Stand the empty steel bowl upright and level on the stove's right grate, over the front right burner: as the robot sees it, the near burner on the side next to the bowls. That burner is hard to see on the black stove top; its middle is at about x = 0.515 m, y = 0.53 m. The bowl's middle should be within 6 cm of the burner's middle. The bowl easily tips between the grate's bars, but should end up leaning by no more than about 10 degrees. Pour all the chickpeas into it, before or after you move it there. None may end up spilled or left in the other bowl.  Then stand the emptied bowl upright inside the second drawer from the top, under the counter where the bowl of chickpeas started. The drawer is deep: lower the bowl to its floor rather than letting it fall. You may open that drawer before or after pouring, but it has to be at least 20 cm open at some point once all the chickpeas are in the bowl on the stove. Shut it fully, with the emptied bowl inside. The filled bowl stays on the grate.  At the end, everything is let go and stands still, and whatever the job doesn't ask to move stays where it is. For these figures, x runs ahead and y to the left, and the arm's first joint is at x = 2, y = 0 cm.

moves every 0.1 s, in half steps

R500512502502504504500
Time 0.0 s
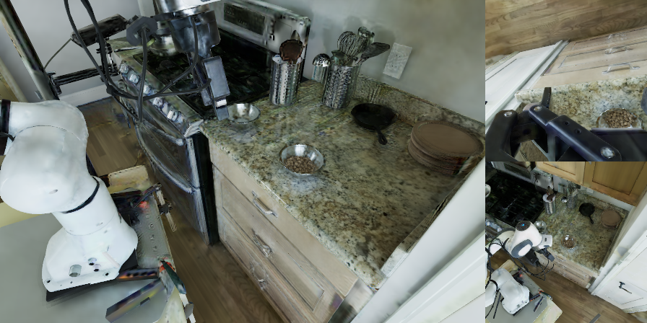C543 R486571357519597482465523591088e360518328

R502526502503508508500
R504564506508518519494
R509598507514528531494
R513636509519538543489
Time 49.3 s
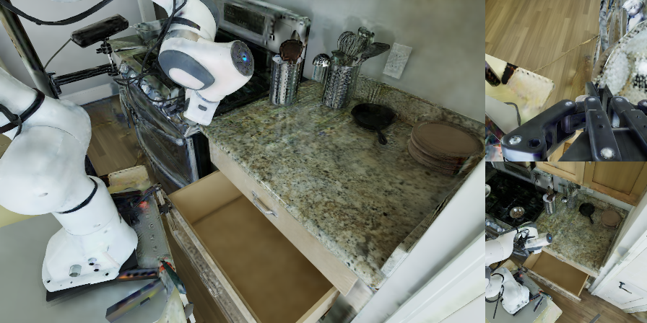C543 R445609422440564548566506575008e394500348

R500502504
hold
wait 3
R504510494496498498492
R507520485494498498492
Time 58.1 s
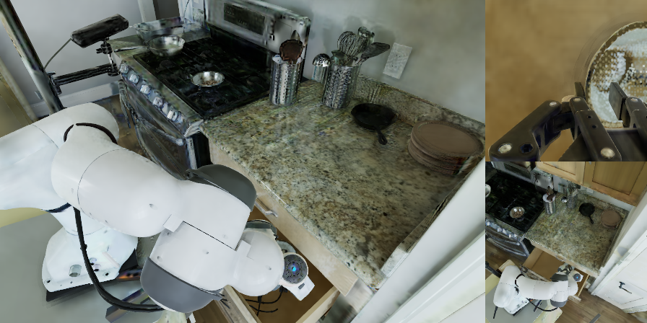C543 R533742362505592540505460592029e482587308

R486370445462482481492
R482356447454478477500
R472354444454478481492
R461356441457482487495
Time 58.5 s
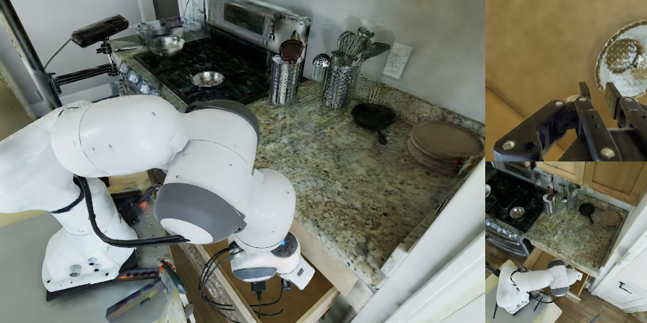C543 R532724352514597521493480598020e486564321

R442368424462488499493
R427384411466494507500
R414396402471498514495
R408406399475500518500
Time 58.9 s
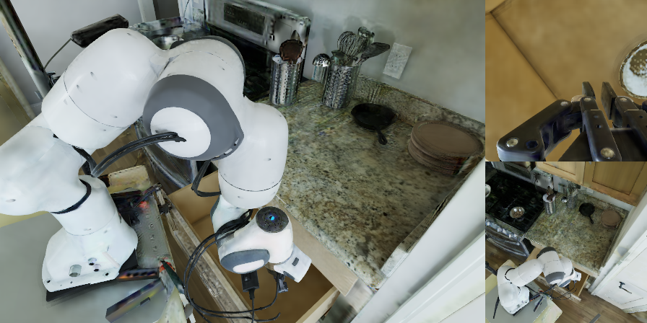C543 R525708338513599503490498599013e482544335

R402410399476500522495
R404412401476500524500
R406412405476498526494
R409412407476496526500
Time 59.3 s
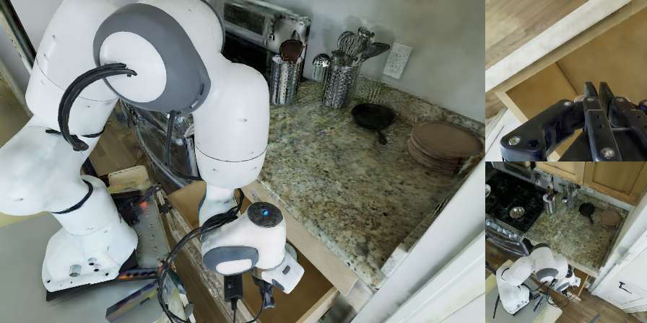C543 R512695320504599490494510599008e474530338

R413412406476494526493
R413412406476492524500
R416424422484494525495
R419438438490496525500
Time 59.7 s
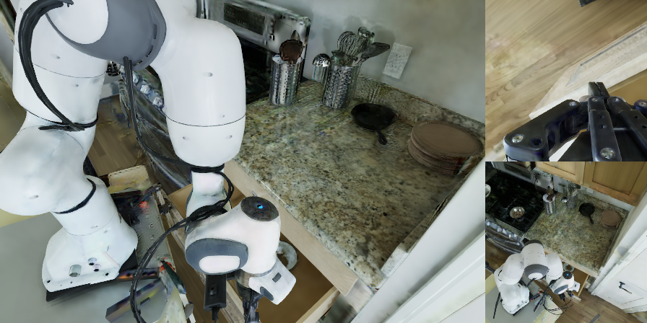C543 R499684306493598479495521598001e465520342

R424468478510502525500e447458458
R428492506524508524500
R435522541542516523500
R443542563554520520500
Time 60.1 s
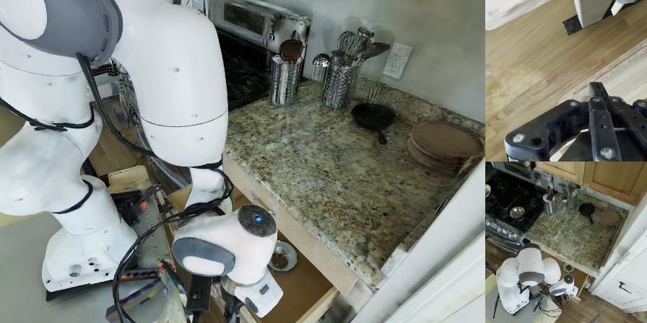C543 R487683307481598491502509600001e459516334

R459558565551518516500
R475572560547514512500
R496590548533506508500
R515604541524502504500
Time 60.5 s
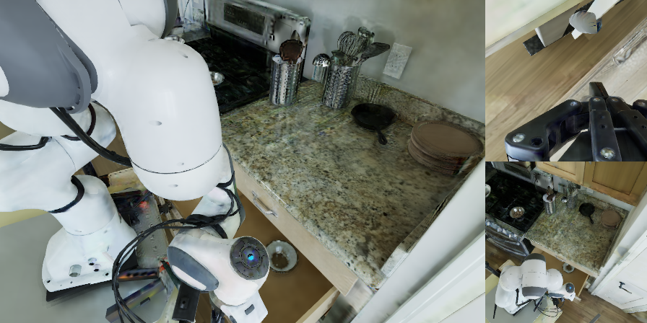C543 R479690314476596513513490599001e460520321

R535602535516498501500
R547596532512494497500
R555574532510494493500
R559554534509494491500
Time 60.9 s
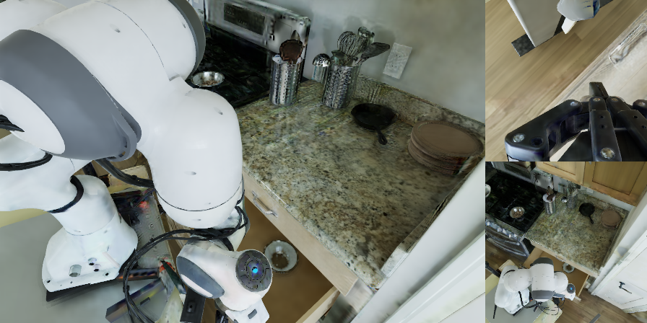C543 R482700318476596516513487598001e467529316

R565536537511494487500
R569526541511494485500
R578520546512494479500
R586518553514492475500
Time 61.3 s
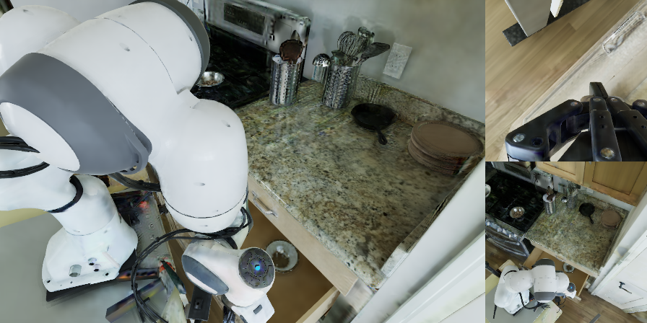C543 R487702322481596518511484598000e468531314

R606518568515492467500
R618518579515492463500
R625516585517492461500
R627516586517492459500
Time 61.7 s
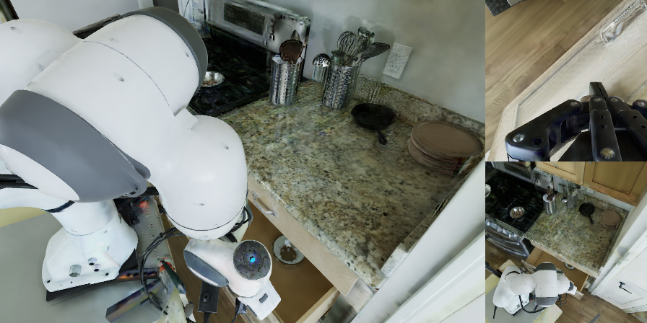C543 R495702328493597521507479598000e468534310

R627516586519492458500
R625514587519492460500
R625514587519492460500
R625512589521492458500
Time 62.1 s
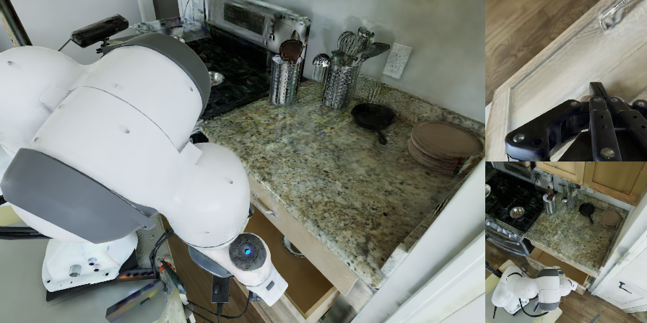C543 R509703338510596526501473596000e469541303

R627512590521492458500
R628510592521492458500
R625510591521492460500
R623508589519494462500
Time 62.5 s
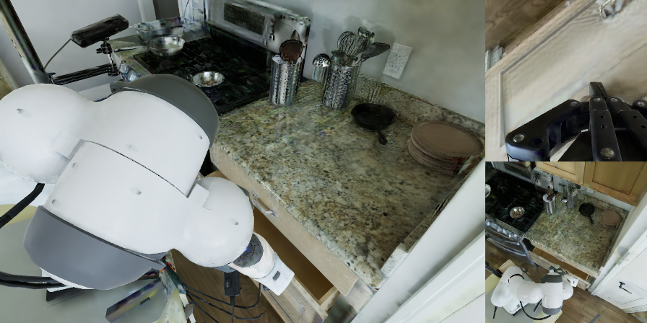C543 R520703347525592532494469595000e470550298

R615508581518494469500
R608506574514496473500
R595504563512496479500
R584504554509496485500
